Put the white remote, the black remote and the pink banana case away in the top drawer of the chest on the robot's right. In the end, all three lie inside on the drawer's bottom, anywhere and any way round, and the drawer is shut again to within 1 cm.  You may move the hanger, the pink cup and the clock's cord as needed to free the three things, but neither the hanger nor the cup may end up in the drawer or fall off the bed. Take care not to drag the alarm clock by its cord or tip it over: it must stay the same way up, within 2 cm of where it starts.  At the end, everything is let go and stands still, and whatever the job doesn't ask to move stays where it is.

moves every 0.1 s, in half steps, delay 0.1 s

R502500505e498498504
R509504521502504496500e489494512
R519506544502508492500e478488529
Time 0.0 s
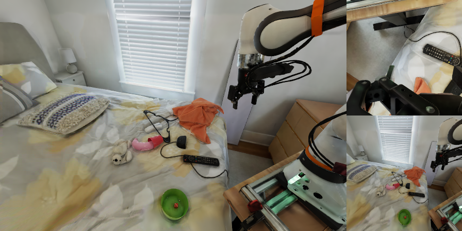C534 R580576378516598491405513473089e652475306

R535512578506514485500e463482548
R549518611506520481500e448474572
R565526637507524474500e435472599
R582536660505528471500e428472625
R603546676506530467500e426476649
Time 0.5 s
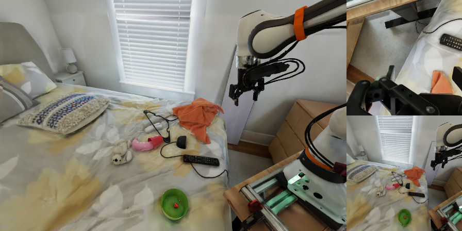C534 R589579393525596493405524482089e647473314

R625558690507532463500e431486670
R651572695506534460500e439498688
R678586696507534458500e452514702
R628568642503524470500e467516653
R648578634504524468500e478530659
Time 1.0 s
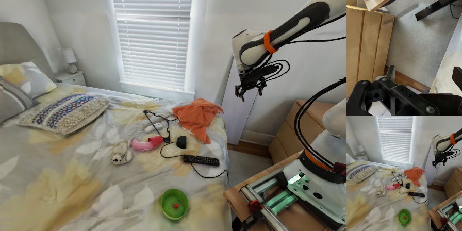C534 R617589426546588491411546502089e638471340

R677586635507524463500e491546663
R732604639508524456500e512564679
R677586602504518468500e517554641
R693606588501518469500e531572649
R713616577501516464500e545588647
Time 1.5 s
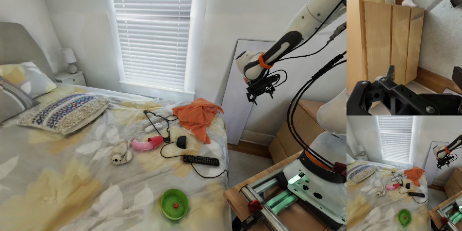C534 R654605447564576485426565515089e638479368

R757632564501514460500e564608651
R695606544502510471500e555586614
R703620523498508474500e567600607
R710622507497504471500e575610597
R734634488497502469500e588626593
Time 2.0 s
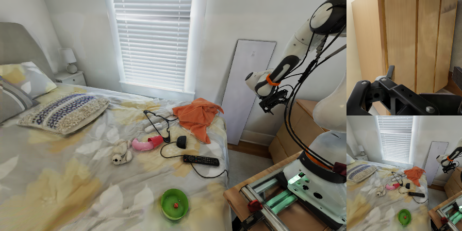C534 R696626453577560479443580518089e648494390

R672606488498502478500e570600568
R669616473497500480500e575606559
R663614463495496479500e575610547
R669618448494494481500e579616538
R662622435493494483500e582618529
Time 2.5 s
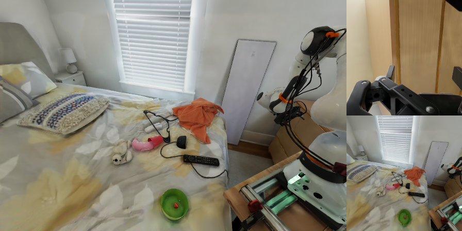C534 R732646446586546476457589514089e662513402

R644616432493494487500e578610519
R615600444496492491500e565594510
R583576461497492494500e548574503
R552550480500494496500e531548501
R526526498e516526500
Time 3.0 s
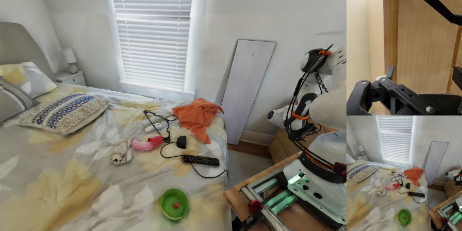C534 R756665431590538476463593508089e674530405

R511510508
R508500511
R507498508
R504500505
hold
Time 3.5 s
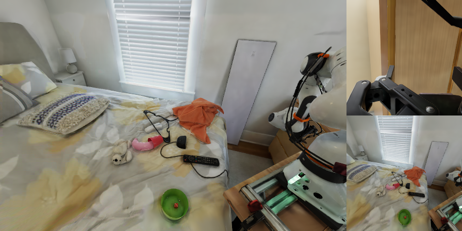C534 R758667432590537478464593508089e676533405

hold
R500502496
R500502496
hold
hold
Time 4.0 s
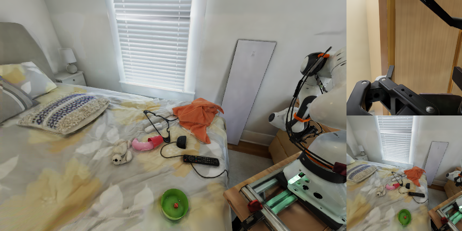C534 R758667432590537478464593508089e676533405

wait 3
R525512500
R552526501
R555528503
R574536506
R581542510
R570536513
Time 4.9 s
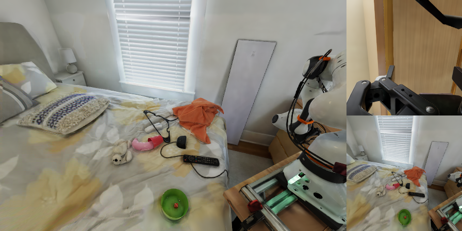C534 R766671431590538478464593510089e680537404

R571532511
R572528509
R571520507
R569514503
R557510504
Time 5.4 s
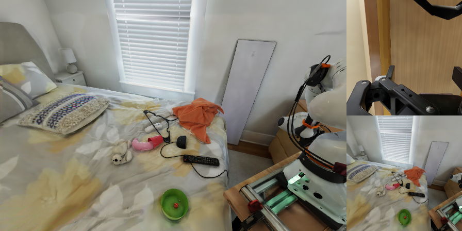C534 R778675430590538478464593510089e686544402

R547506505
R537506507
R532504508
R530504507
R531502505
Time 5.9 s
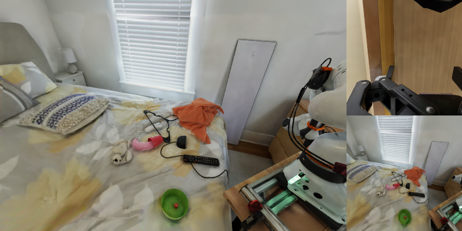C534 R785676429590538478464593511089e689547400

R528504506
R527508505
R523510508
R520512509
R518514510
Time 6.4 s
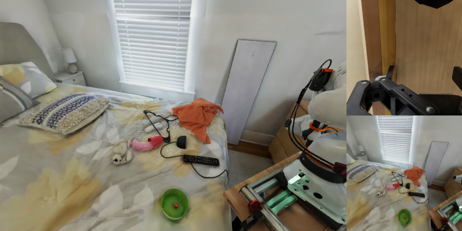C534 R789677428590538478464593511089e690549399

R515516510
R513516509
R513516509
R514516508
R516516509
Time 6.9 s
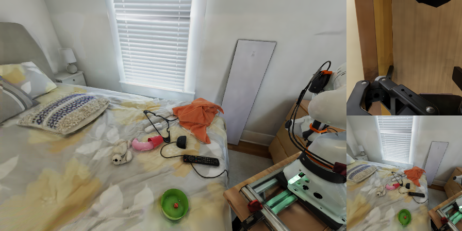C534 R791678428590537478464593510089e691551399

R514514508
R510514507
R507512508
R505512507
R502512508
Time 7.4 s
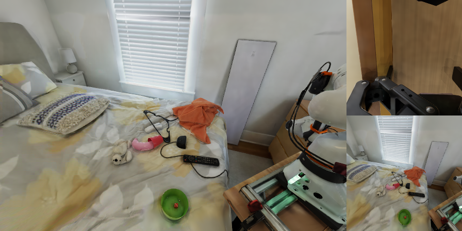C534 R792679428590537478465593510089e691552399

R502510508
R501510507
R501510507
R498518508
R495526509
R482528513496498503500
R469530515497498505500
R453530520498498508500
R438532523498498508500
R411532529499498511500
R385534536499498515500
R359534542501498519500
R340532548501498523500
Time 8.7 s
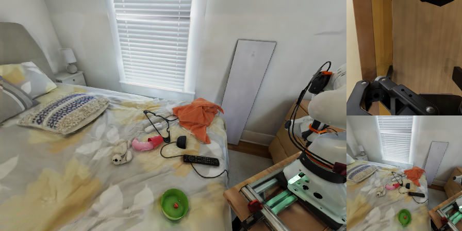C534 R789679428590537477464593510089e691551399

R359534542502496522500
R366534541503496520500
R366534541503496520500
R359534542504496522500
R358532544504496522500
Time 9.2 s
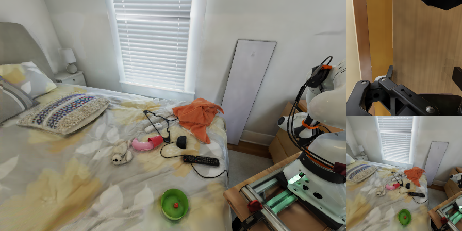C534 R775679432588542477459591510089e687545402

R348532545505496521500
R341532546505496521500
R366532541504494518500
R367532540504494518500
R364532540504496518500
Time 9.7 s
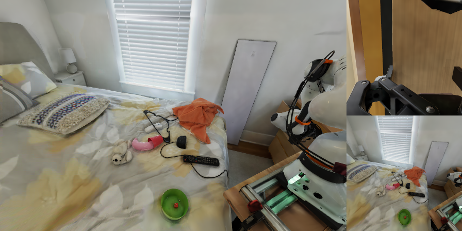C534 R760678436585547477454588512089e682540403

R359532542504496518500
R352532543504496518500
R346532544504496518500
R341530546504496518500
R346530544505496516500
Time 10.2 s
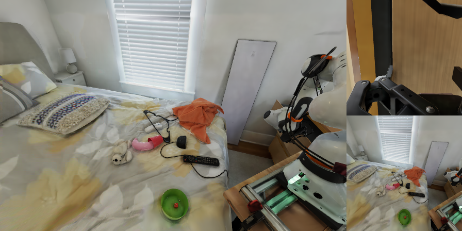C534 R745678439583551478451586513089e678536405

R357532541503494515500
R370532539504494514500
R381532536502496513500
R386530534503496511500
R410520528502496513500
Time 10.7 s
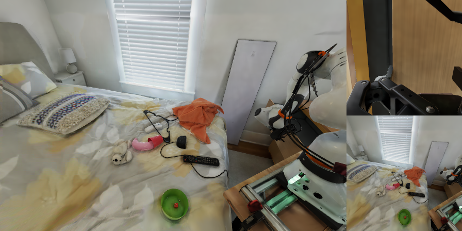C534 R729678443582553478449585513089e672534407

R429508523504496514500
R447496519504496514500
R460484515502496513500
R462450511505498521500
R462414507505498528500
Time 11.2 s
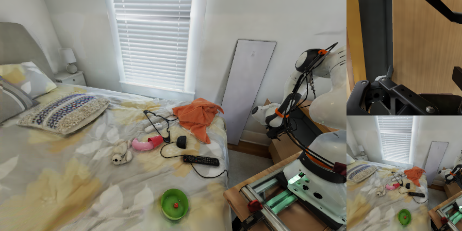C534 R723677446580556480446583514089e671531407

R469378495506500535500
R482350474506500540500
R499334447506502544500
R500372441501502532500
R502372428503502533500
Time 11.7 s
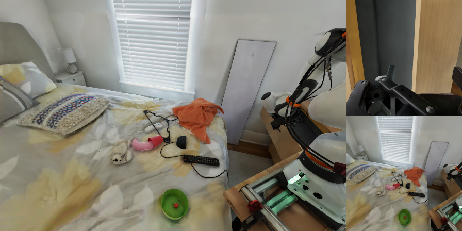C534 R722657449565575486428567518089e675510394

R501374423503500536500
R503362420505500541500
R512346415506500544500
R506378430503500531500
R504376429506500531500
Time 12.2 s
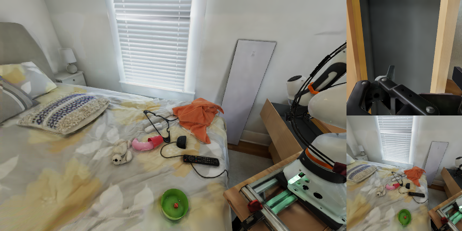C534 R726638441547588489415548521089e677492376

R498378428506500535500
R501366428508498541500
R503394440505498528500
R494430456503498515500
R479470471501498507500
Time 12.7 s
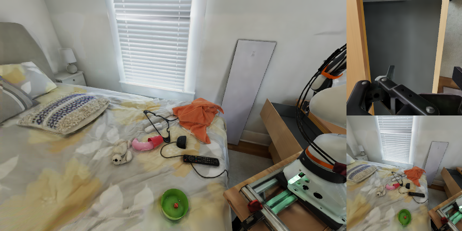C534 R731617432528596494407528523089e671479359

R471494482
R474498488
R481496490
R487492491
R493490492
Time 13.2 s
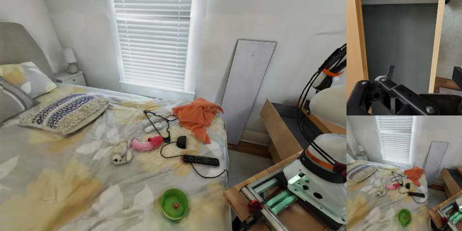C534 R729616430525597494406526523089e668477356

R498492495
R499496497
hold
hold
hold
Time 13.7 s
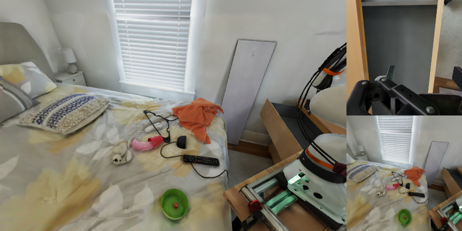C534 R728614429525597494406526523089e666477355

R501502503
R501502503
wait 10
R497504505e503502504
R485506515500496500500e501502507
R463510530501490503500e498504512
R436514547500484504500e494504519
R406520561501478507500e488504526
R381526570501472507500e481506531
R355530574500466509500e476506537
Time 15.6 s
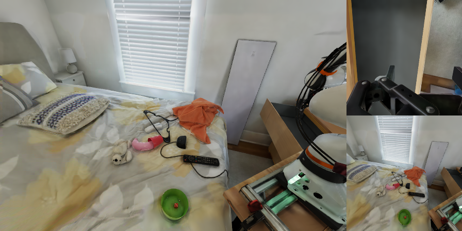C534 R719617436523597497404523515089e666477358

R334534572500462509500e469506540
R316536567499458511500e461508543
R300540558499454511500e456508544
R286542546497450510500e448508545
R274544530497448510500e440510545
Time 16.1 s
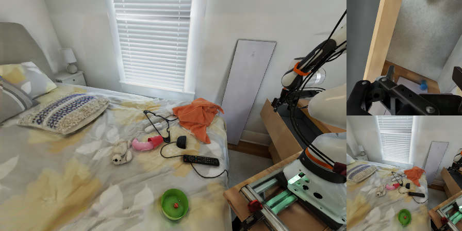C534 R684623451515599503402515490089e660479366

R265546514496446512500e432510543
R259546495494444511500e424512539
R258546476495442509500e416512534
R261546455496442507500e410512528
R267546435494442506500e403512520
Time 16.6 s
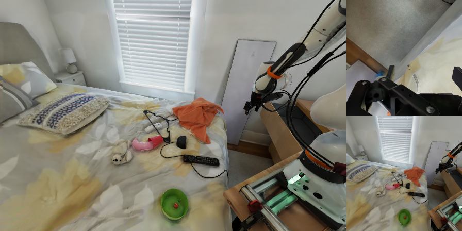C534 R635631453505600504411507456089e647481374

R275546415495442504500e399512511
R290544400496442503500e397512501
R305544386496442503500e396512491
R325542374497442501500e396512482
R344540368497444501500e399512473
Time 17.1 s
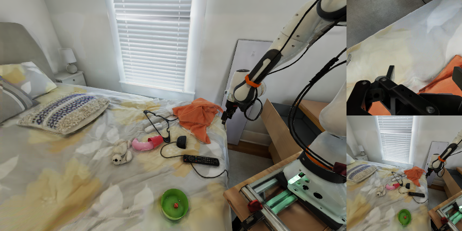C534 R590640435499600502433501426089e628484376

R363538362498446499500e401512465
R381536363499450497500e407512457
R400532366500452496500e415512452
R417530371502454496500e421510448
R433526380502458496500e429510446
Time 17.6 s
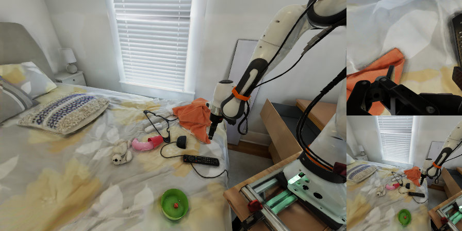C534 R563647408498600499461499408089e611486370

R448524390502462496500e438508446
R461522404502466496500e447508446
R471518419504470497500e456506451
R481514435504474497500e464506458
R489510453504480497500e473504465
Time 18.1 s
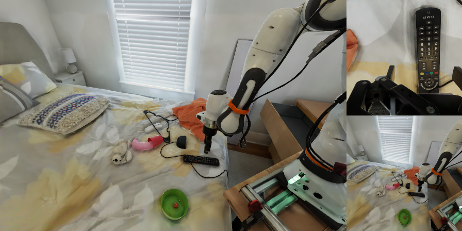C534 R551651387499600499482499402089e600488361

R497506471504486497500e482502474
R504504488503492499500e489500483
R508502498503494499500
R510500503
R508500502
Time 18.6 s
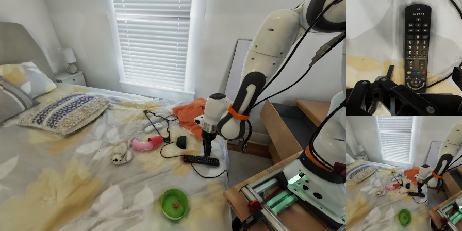C534 R549652382499600499489499401089e597489358

R507500499
R505500498
R506500497
R504498497
hold
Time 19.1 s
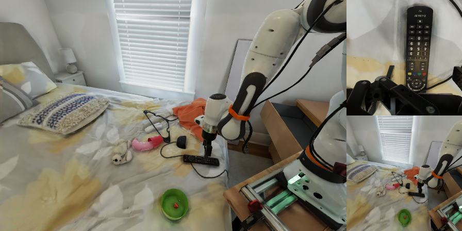C534 R550652382500600500490500401089e597489357

hold
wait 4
R496520500
R491544500
R488566501500500500494
R484586500498500499494
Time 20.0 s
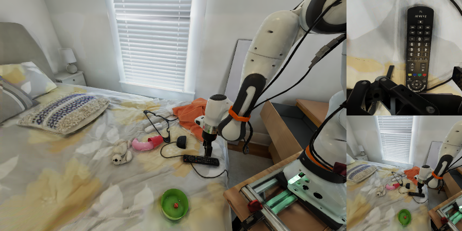C534 R550654382500600501490500400089e595490358

R478594502498502499492
R471596503
R474580502
R475566500
R480552498
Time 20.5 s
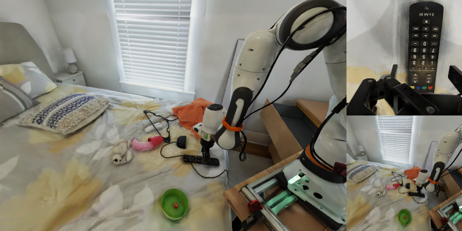C534 R550666382500600501490501400080e587499362

R481544497
R484534496
R484526496
R487520495500500500460
R487516495500500500460
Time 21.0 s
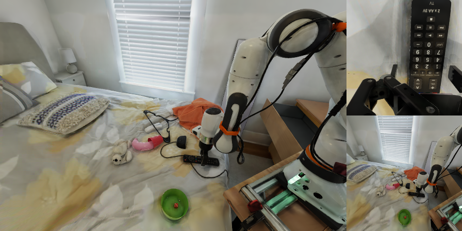C534 R549670383500600501490501400079e584504363

R487514495498500499460
R490514497498502499460
R492514498498502499460
R495512497498502499460
R496510498498502499460
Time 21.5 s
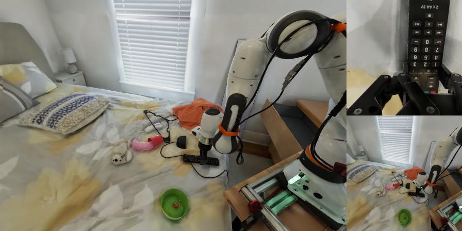C534 R548671382500600501491501400050e584504363

R496510498498502499460
R496510498
R496510498
R496510498
R496510498
R521506495
R545500492
R571494491
R595488488
R603456494
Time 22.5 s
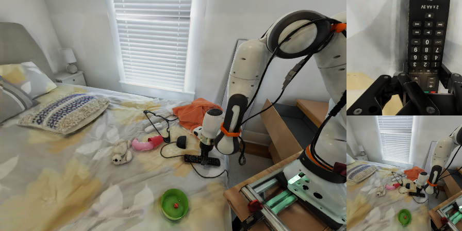C534 R551671382499600501490501401050e585503363

R600424500
R579384513
R559350521
R551332523
R542366511
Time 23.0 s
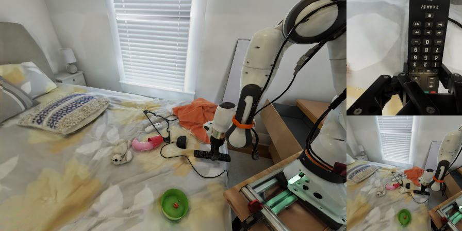C534 R564658385500600501488501401050e596492362

R544366510
R540408501
R533438497
R527464496
R522480496
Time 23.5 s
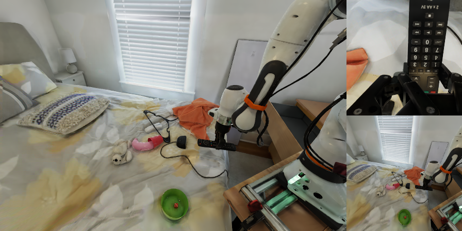C534 R567643387499600501488501401050e611480356

R520486497
R519486499
R513486500
R509488500
R503490499
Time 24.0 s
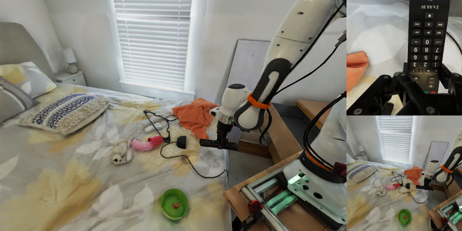C534 R569642387500600500490500401050e613479355

R499496497
R497500496
R496502498
R498504499
R497504501
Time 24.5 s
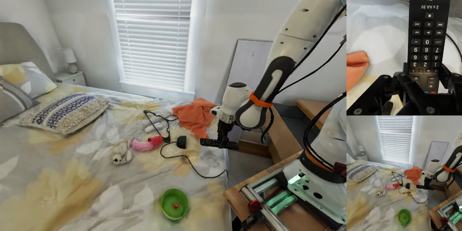C534 R570641387500600500490500400050e615478354

R499504502
R499504502
R499504502
R497504501
R497504501
R497504501
R497504501
R497504501
R497504501
R497502501
R496502503
R496500503
R496500503
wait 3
